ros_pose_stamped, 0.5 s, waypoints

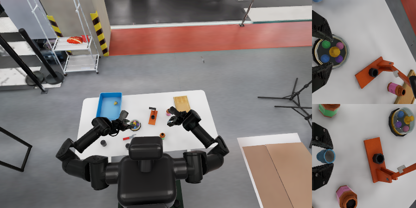R 479 -188 69, 28 46 -84, 87 -49 2, 30. L 471 130 105, 49 -42 -77, -65 -76 0, 44. Camera -188 -29 1405, 54 -4 -84, -6 -100 1
right_pose: {position: {x: 0.4789, y: -0.1877, z: 0.0690}, orientation: {x: -0.827, y: -0.489, z: -0.245, w: 0.132}}
right_gripper: {position: 0.0295}
left_pose: {position: {x: 0.4709, y: 0.1297, z: 0.1045}, orientation: {x: 0.882, y: -0.324, z: 0.321, w: 0.118}}
left_gripper: {position: 0.0439}

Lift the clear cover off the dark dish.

right_pose: {position: {x: 0.5236, y: -0.0897, z: 0.0681}, orientation: {x: -0.780, y: -0.282, z: -0.525, w: 0.190}}
right_gripper: {position: 0.0000}
left_pose: {position: {x: 0.4708, y: 0.1297, z: 0.1046}, orientation: {x: 0.882, y: -0.324, z: 0.321, w: 0.118}}
left_gripper: {position: 0.0445}
